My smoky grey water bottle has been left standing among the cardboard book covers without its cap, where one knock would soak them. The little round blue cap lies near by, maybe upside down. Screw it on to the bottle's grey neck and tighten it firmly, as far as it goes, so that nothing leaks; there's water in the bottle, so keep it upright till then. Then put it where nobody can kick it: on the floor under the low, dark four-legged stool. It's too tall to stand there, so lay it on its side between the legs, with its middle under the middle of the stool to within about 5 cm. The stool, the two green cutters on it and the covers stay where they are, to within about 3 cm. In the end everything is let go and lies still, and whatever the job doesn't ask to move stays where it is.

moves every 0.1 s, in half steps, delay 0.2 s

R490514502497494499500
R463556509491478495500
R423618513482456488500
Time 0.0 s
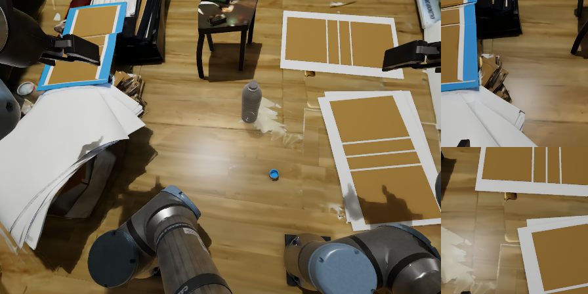C571 R582588317505587549600499492087 L425588324502588547600500496087

R377688511471428482500
R340756492461402475500
R366716487467418479500
R356750457462402477500
R396684459471428484500
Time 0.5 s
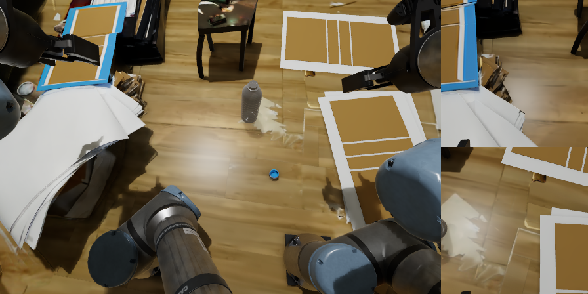C571 R567611318499593537597492524087 L425588324502588547600500496087

R388720430466412482500
R390744399463398479500
R414700410469416483500
R423712385466408482500
R444702374469410483500
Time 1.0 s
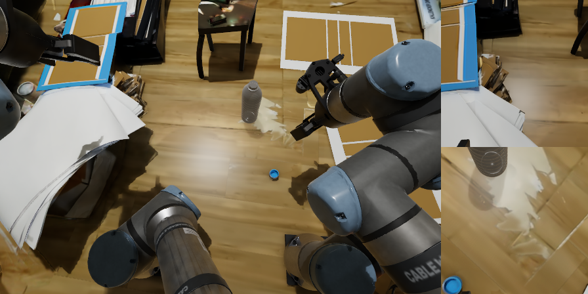C571 R549645309495598519574491566087 L425588324502588547600500496087

R461688371469414483500
R475652389475430487500
R487602423483452490500
R495560452490470496500
R498530475495484498500
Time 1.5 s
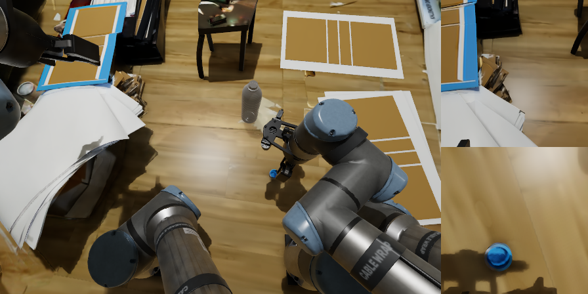C571 R542671292499600503540498591087 L425588324502588547600500496087

R499514487497492499500
R499508494
R499504498
hold
hold
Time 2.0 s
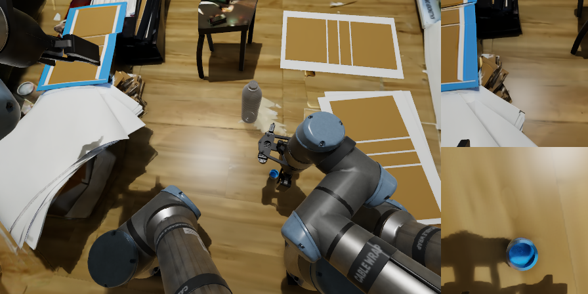C571 R542675289500600500534500594087 L425588324502588547600500496087

hold
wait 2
R496508500500500500462
R492516501500500500462
R487522501500500500462
R487526501
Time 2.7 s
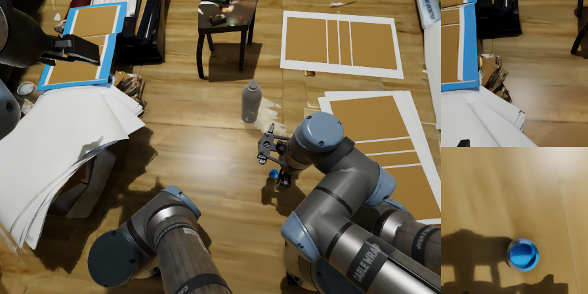C571 R542676289500600500534500594086 L425588324502588547600500496087

R487526501500500500477
R487526501500500500492
R489522500
R492522501
R494520501
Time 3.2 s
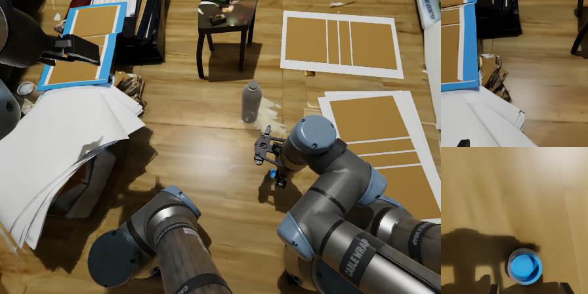C571 R540679289500600500534500594049 L425588324502588547600500496087

R494518501
R496518500
R496516500
R497514499
R498514501
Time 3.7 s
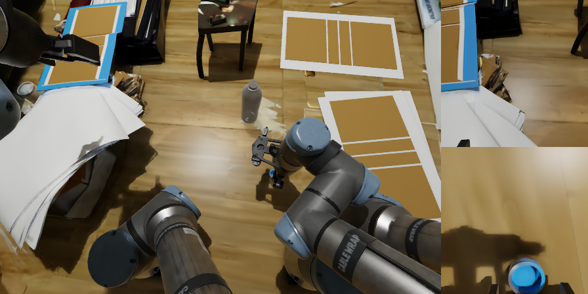C571 R539682289500600500534500594049 L425588324502588547600500496087

R498512501
R498512501
R497510499
R497510499
R497508499
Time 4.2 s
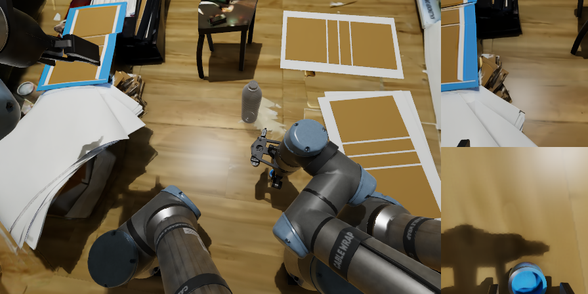C571 R538684289500600500534500594049 L425588324502588547600500496087

R499508498
R500508500
R500508500
R498508501
R498508501
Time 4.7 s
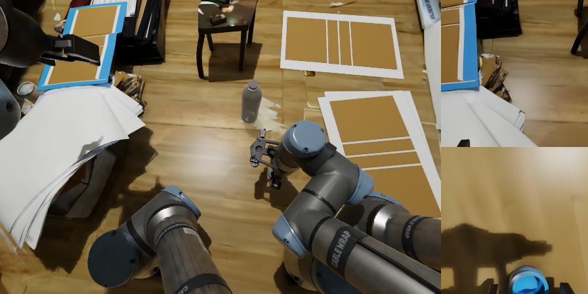C571 R538685289500600500534500594049 L425588324502588547600500496087

R498510501
R499508498
R499506498
R499504498
hold
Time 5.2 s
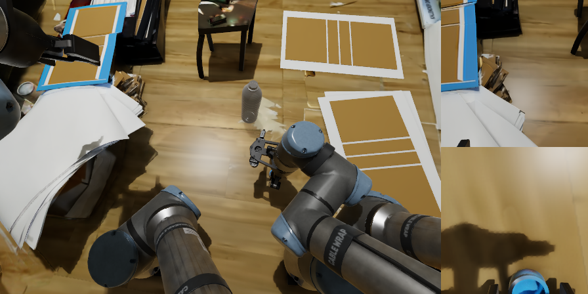C571 R538686289500600500534500594049 L425588324502588547600500496087

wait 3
R500502500
R500504500
R500504500
R500506500
R500506500
R500506500
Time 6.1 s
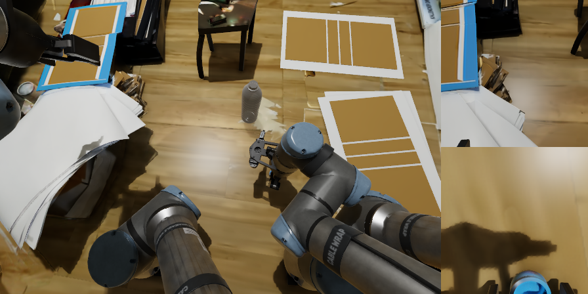C571 R538687289500600500534500594049 L425588324502588547600500496087

R501506502
R501506502
R501506502
R500506500
R500506500
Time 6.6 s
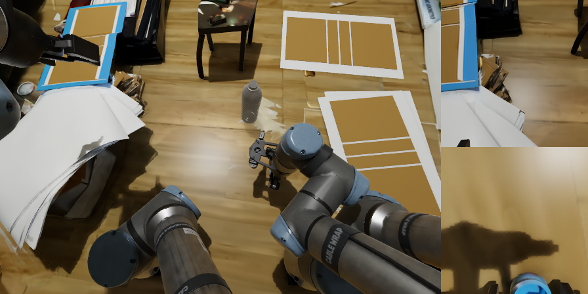C571 R538688289500600500534500594049 L425588324502588547600500496087

R502506499
R500506500
R500508500
R500506500
R500506500
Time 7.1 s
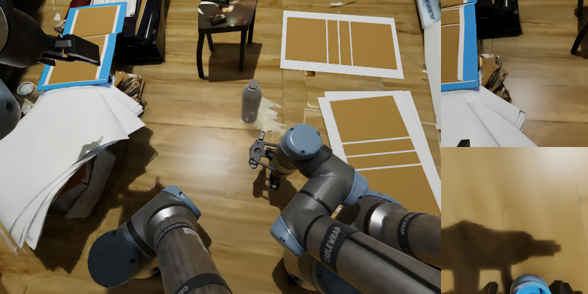C571 R538689289500600500534500594049 L425588324502588547600500496087

R500506500
R500506500
R500506500
R501508502
R501506502
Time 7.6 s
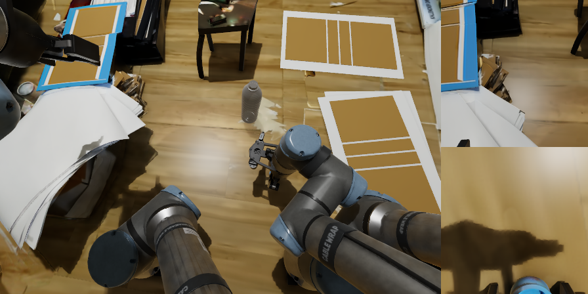C571 R538690289500600500534500594049 L425588324502588547600500496087

R501506502
R500506500
R500500500
hold
R500498500
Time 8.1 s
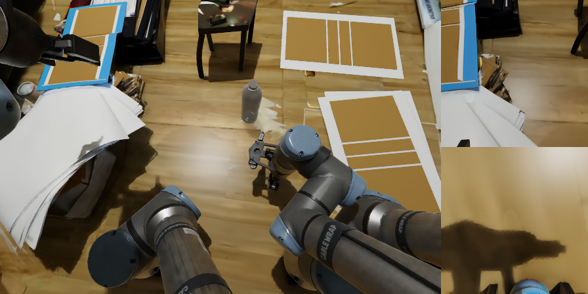C571 R538691289500600500534500594050 L425588324502588547600500496087

R502496499
hold
hold
R499496503
R499496503
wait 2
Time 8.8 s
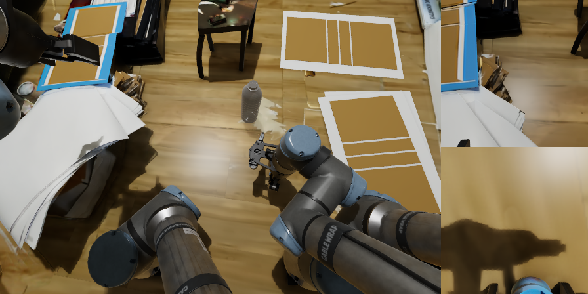C571 R538690289500600500534500594050 L425588324502588547600500496087

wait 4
R500496500
R500490500
R500492500
R500492500
R500496500500500500490
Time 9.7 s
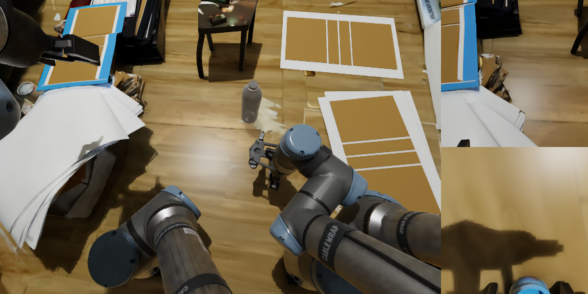C571 R538689289500600500534500594050 L425588324502588547600500496087

R500498500500500500490
R500498500500500500460
R500498500500500500460
R500500500500500500460
R500500500500500500461
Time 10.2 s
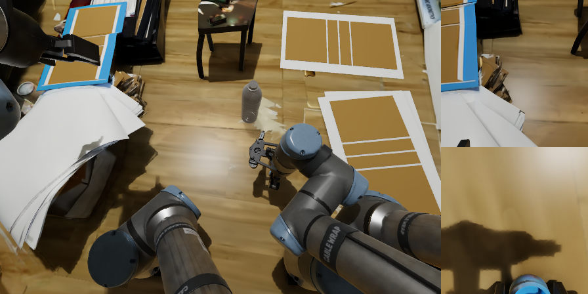C571 R538689289500600500534500594039 L425588324502588547600500496087

R500500500500500500470
R500500500500500500470
R501468502513494510470
R501436506527488517490
R503402512538484523490
R504378516547480528490
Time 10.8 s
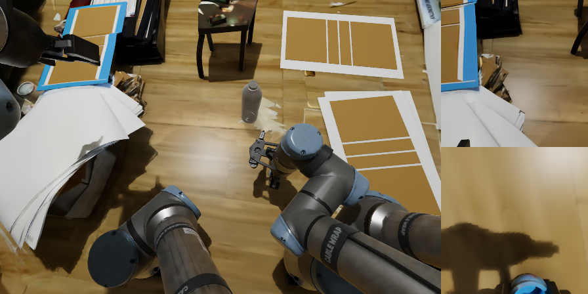C571 R538687290498600503533498594030 L425588324502588547600500496087

R509364522550478531490
R512356528553478532490
R513354536553476532490
R515352541553476534490
R516352548553478534490
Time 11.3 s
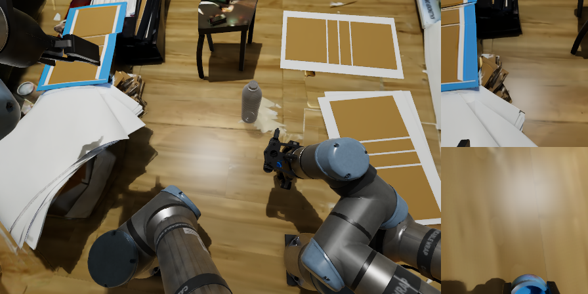C571 R538667293481595526524479595030 L425588324502588547600500496087

R514350553555478533490
R512352558555478533490
R511352563555478533490
R510354570555476533490
R508356575555476533490
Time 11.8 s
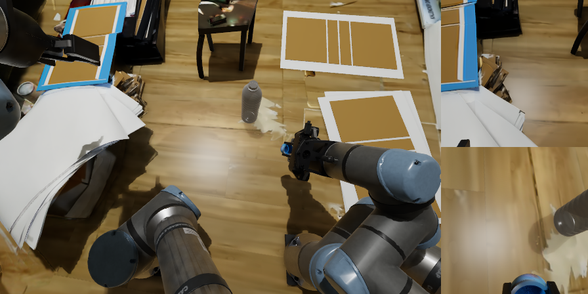C571 R540646301461579547519457588030 L425588324502588547600500496087

R506360580555476533490
R504362585557476532490
R501366589557478532490
R498370592557478532490
R495374596555478533490
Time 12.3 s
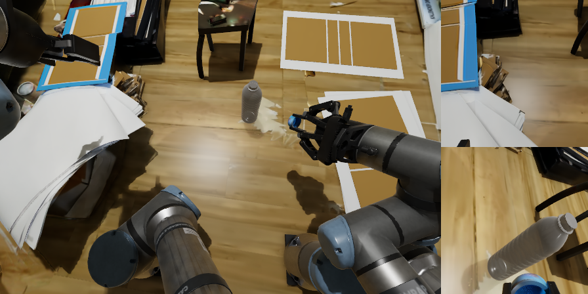C571 R540624313443555560519437575030 L425588324502588547600500496087

R492378599555476531490
R487384601555476531490
R482390606555476531490
R476396608555476531490
R471402610555476533490
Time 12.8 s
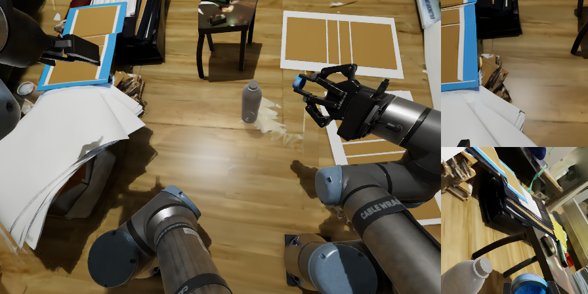C571 R539605328428526565523421557030 L425588324502588547600500496087

R477430584541482524490
R482456555527488517490
R491480530515492509490
R495492515507496506490
R499498507
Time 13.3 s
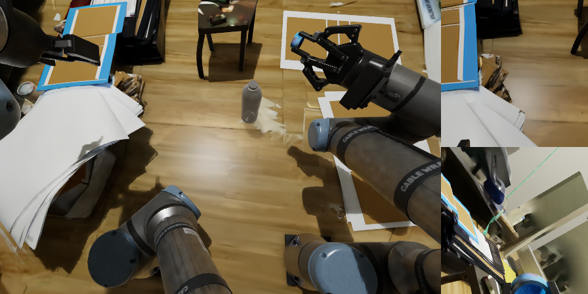C571 R536593341421502561530414541030 L425588324502588547600500496087

R499500503
hold
hold
hold
hold
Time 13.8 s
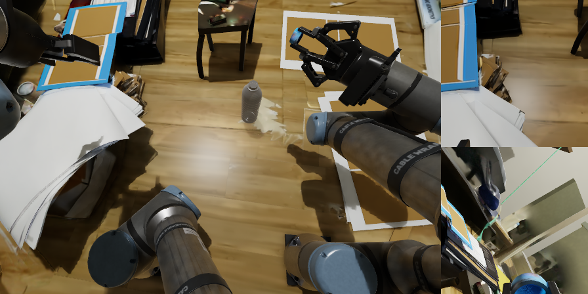C571 R535592342420499560531414540030 L425588324502588547600500496087

hold
L503502503499500498500
L516504506495500489500
L534508514489498479500
L557512521480498463500
L580516529469496448500
L605518533459492435500
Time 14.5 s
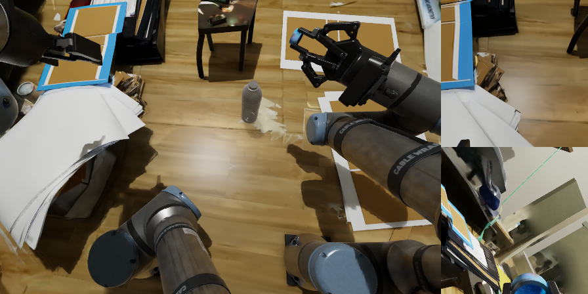C571 R535592342420500560531414540030 L428588325507589545600494496087

L629518537446488425500
L649514539433484418500
L668508537417482416500
L682502536401478416500
L692494534388476419500
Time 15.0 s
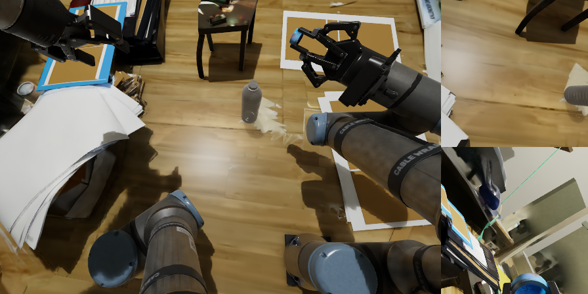C571 R535592342420500560531414540030 L445591330539589522591459508087

L701488532374474428500
L703482533362472437500
L705480537354474447500
L704480540348476460500
L701484543346478474500
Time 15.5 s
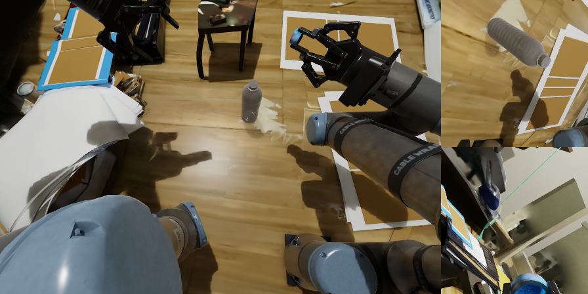C571 R535592342420500560531414540030 L475590335571567479566445551087

L697490545347482487500
L691498545350486499500
L682506545357490506500
L668514542368494512500
L653522537383498515500
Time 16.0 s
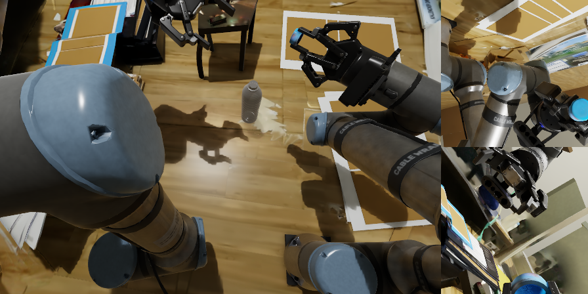C571 R535592342420500560531414540030 L504588342581528449555494583087

L633526533399500517500
L609526526420502517500
L580520518441502514500
L551514513463502509500
L529508507479500507500
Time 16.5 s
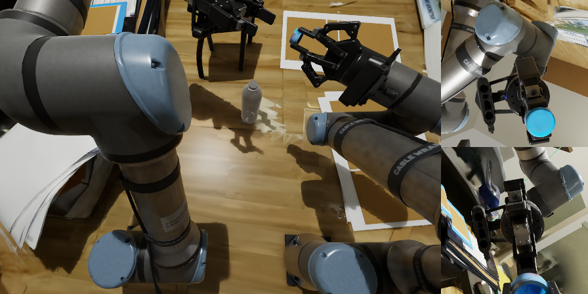C571 R535592342420500560531414540030 L525591346580503441553542574087

L515506505488500503500
L508504503
L505502502
hold
hold
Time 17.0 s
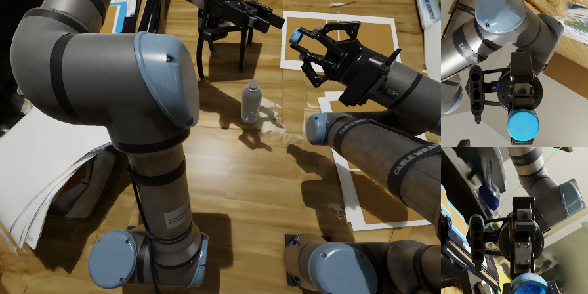C571 R535592342420500560531414540029 L528592347580500440552550569087

hold
hold
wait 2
L504500494502500499463
L510500487502500499463
L515498483502500499463
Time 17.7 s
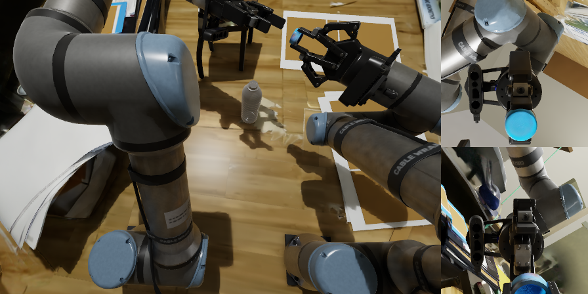C571 R535592342420500560531414540029 L529592347580500440552550569087

L517498480
L517496480500500500473
L517496480500500500489
L516496482
L516498482
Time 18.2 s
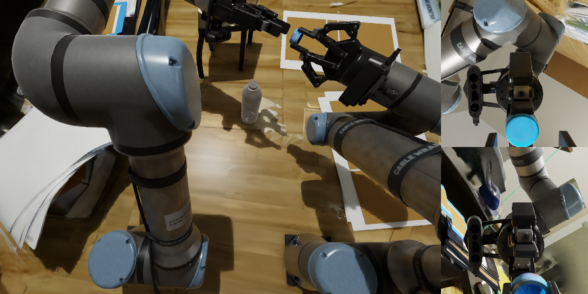C571 R535592342420500560531414540029 L531592345580499440552550569050

L515498485
L513498486
L511498489
L511498489
L509498490
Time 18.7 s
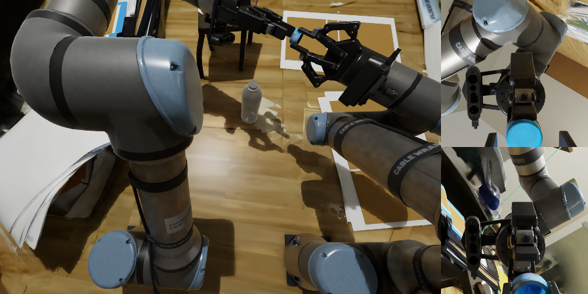C571 R535592342420500560531414540029 L533592343580499440552550569050

L509498490
L509498490
L508496492
L508496492
L508498492
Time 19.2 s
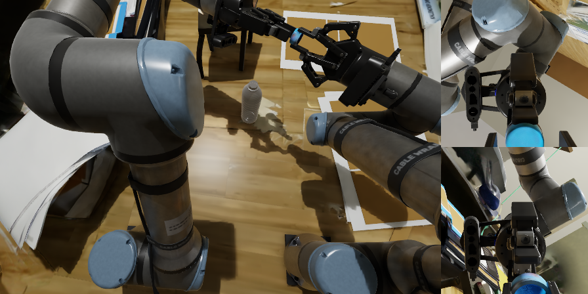C571 R535592342420500560531414540029 L534592342580499440552550569050

L506498493
L506498493
L506498493
L506498493
L508498492
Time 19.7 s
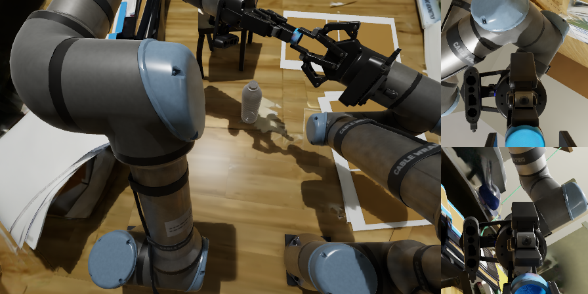C571 R535592342420500560531414540029 L535592341580499440552550569050

L508498492
L506498493
L504498494
L502498495
L500498496
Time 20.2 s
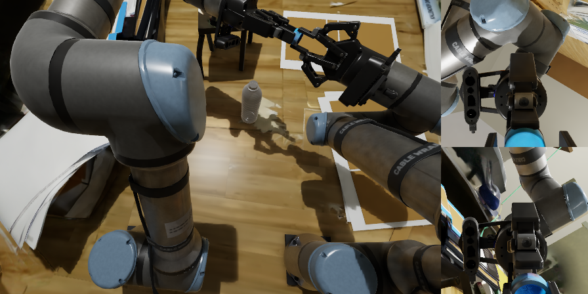C571 R535592342420500560531414540029 L536592341580499440552550569050

L500498496
hold
hold
hold
hold
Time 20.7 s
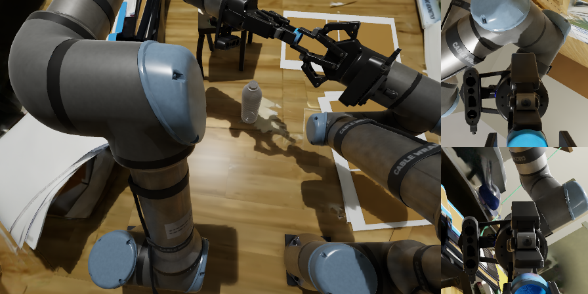C571 R535592342420500560531414540029 L537592340580500440552550569050

hold
L498498501500500500490
L498498501500500500490
L498498501500500500460
L498498501500500500460
L498498501500500500460
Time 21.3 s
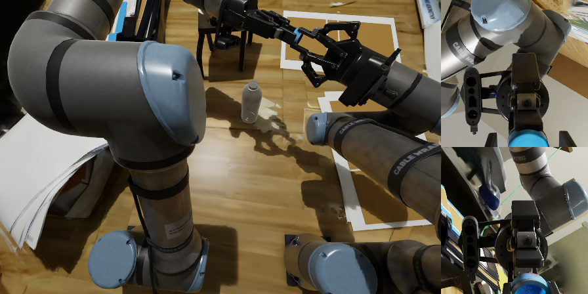C571 R535592342420500560531414540029 L537592340580500440552550569045

L500498500500500500460
L500498500500500500470
L500498500500500500470
L500500500500500500470
hold
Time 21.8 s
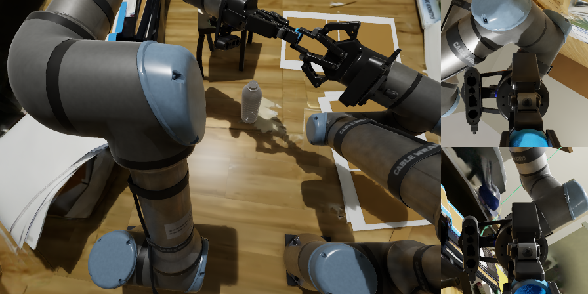C571 R535592342420499560531414540029 L536592340580500440552550569030

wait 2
R500500500500500500540
R500500500500500500540
R500500500500500500540
R500500500500500500540
R507498497500500500540
R512498493500500500534
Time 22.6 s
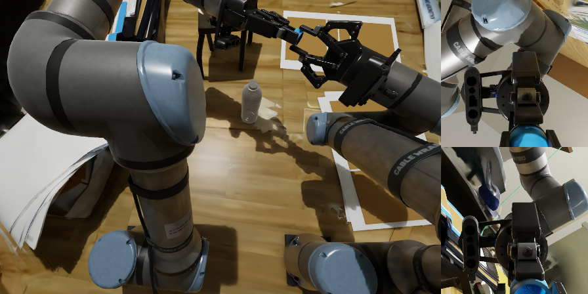C571 R535592342420499560531414540052 L536592340580500440552550569030

R517496489500500500520
R520496485500500500518
R520496485499500498508
R520496485
R517496489
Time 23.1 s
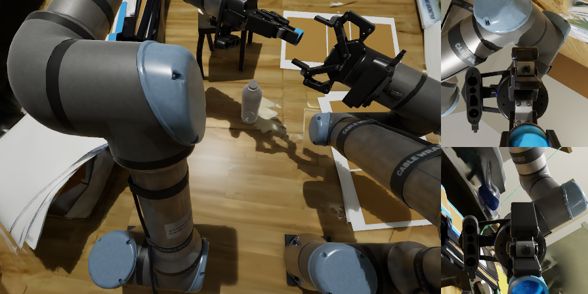C571 R537592340420499560531414540087 L536592340580500440552550569030

R515496489
R513496490
R513496490
R511496491
R511498491
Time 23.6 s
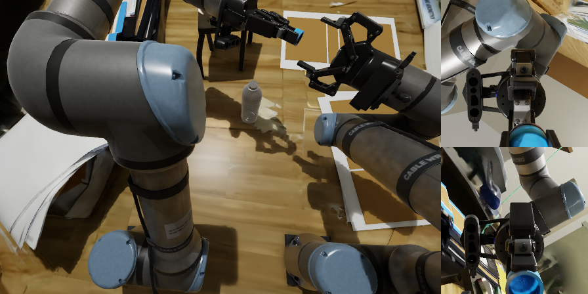C571 R540591339420500560530414540087 L536592340580500440552550569030

R509498492
R508498494
R508498494
R508498494
R508498494
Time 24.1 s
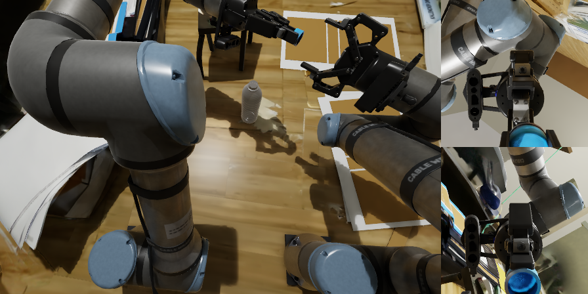C571 R541591338420500560530414540087 L536592340580500440552550569030

R507498495
R507498495
R507498495
R507498495
R507498495
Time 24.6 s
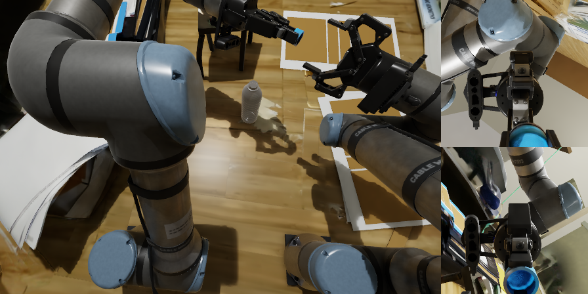C571 R542591337420500560530413540087 L536592340580500440552550569030

R507498495
R507498495
R505498496
R503500497
hold
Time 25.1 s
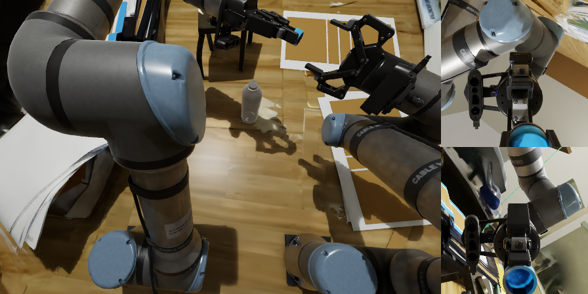C571 R543590336420500560530413540087 L536592340580500440552550569030

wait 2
R498510505491500504500
R492544517468502511500
R481596532434506519500
R467658540396512527500
R455718537365518531500
R450760519347524528500
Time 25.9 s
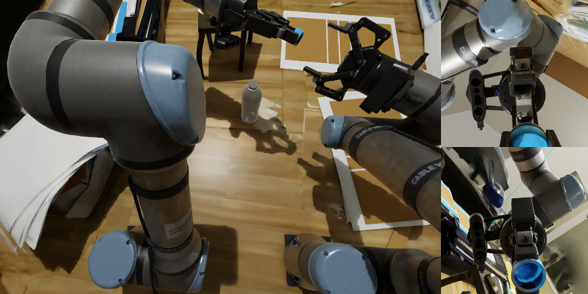C571 R542597338421506560535423553087 L536592340580500440552550569030

R459714506378520519500
R463720485382522513500
R470702469394522506500
R476672464412518503500
R483624470437514501500
